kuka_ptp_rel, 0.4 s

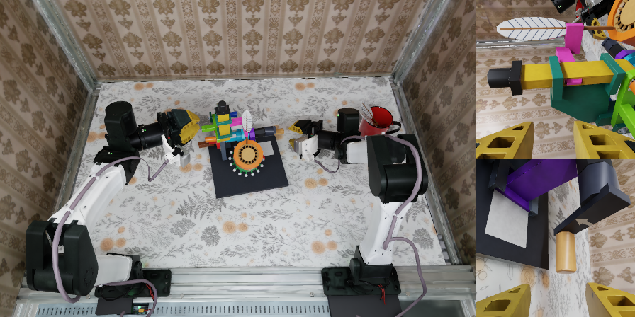R joints -1 115 54 24 -56 -96, 433 -153 78, 42 84 -34, 52 8 85, 38. L joints -10 75 49 11 57 104, 339 124 278, 41 -90 -15, -6 14 -99, 26. Camera -161 0 965, 50 2 -87, 0 -100 -2

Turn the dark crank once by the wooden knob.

R: PTP_REL {A1 0.06, A2 0.14, A3 -0.28, A4 0.81, A5 0.17, A6 0.60}
R: GRIP(39.1)
L: GRIP(26.1)
